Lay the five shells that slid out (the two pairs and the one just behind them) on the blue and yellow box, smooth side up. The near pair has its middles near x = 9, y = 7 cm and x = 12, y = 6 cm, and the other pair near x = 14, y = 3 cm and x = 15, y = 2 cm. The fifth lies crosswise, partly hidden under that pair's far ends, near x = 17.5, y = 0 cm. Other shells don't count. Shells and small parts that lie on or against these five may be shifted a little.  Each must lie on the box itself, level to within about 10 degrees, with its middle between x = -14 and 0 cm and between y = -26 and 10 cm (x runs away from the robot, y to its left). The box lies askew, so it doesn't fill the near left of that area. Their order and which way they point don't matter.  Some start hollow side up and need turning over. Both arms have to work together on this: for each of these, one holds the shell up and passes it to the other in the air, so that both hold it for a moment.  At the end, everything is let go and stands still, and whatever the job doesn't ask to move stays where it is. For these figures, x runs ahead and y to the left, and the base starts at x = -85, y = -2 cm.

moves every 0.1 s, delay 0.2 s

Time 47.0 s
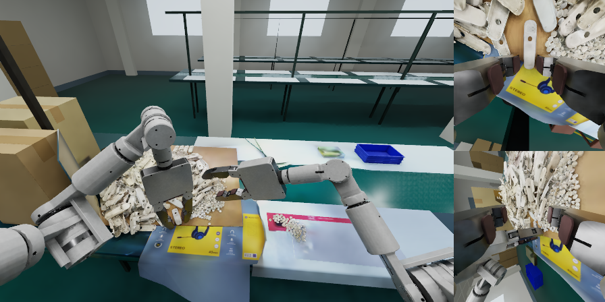C534 R487637388418547533543589482101e615633295 L453665365499600498589501546048e399598322 E500534

L499501501
L500501500500500500492
L500501500500500500492
L500502500500500500496
hold
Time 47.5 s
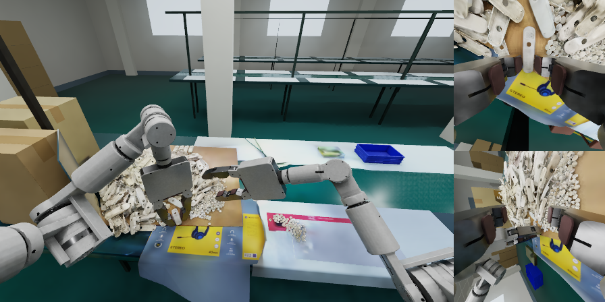C534 R487637388418547533543589482101e615633295 L452665367500600499589501547039e399597322 E500534

L500502500500500500496
hold
L500501500
L499501500
L499502500500500500492
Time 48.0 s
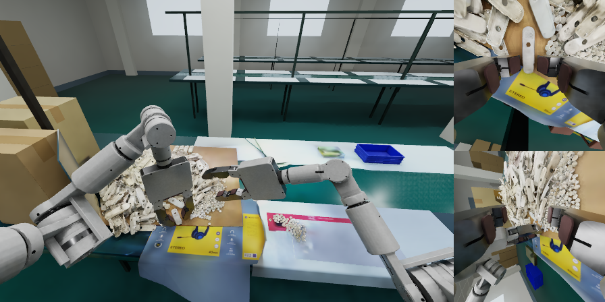C534 R487637388418547533543589482101e615633295 L452666367500600499588501547028e399598322 E500534

L500502500500500500493
hold
hold
hold
hold
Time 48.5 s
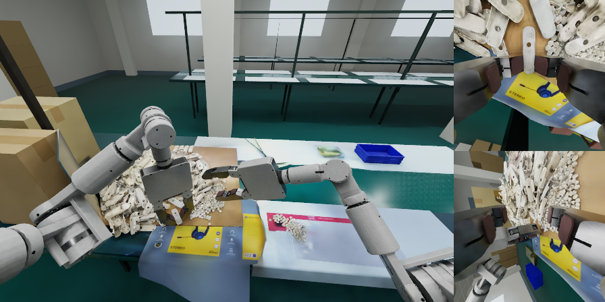C534 R487637388418547533543589482101e615633295 L452666368500600499588501547017e399598322 E500534

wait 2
L500498500
L500496500
L500493500
L500491500
L500488500
L501486500
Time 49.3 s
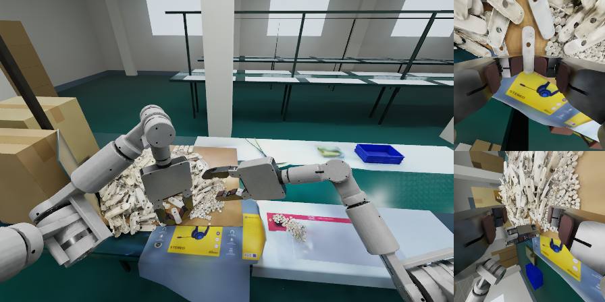C534 R487637388418547533543589482101e615633295 L452665368500600499588501547018e399597322 E500534

L501488501
L500488501
L500486500
L501485501
L500490501
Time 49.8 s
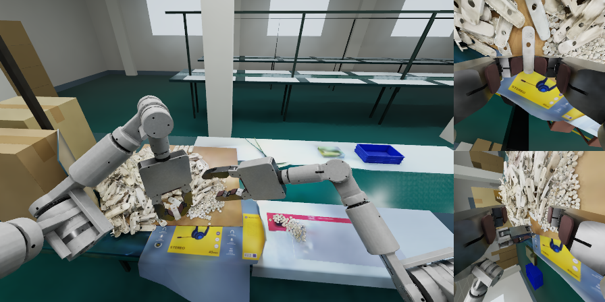C534 R487637388418547533543589482101e615633295 L452658368500600499589501546018e400593324 E500534

L500496500
hold
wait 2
L506500497500502499500
L511500495500503499500
L512501494500504499500
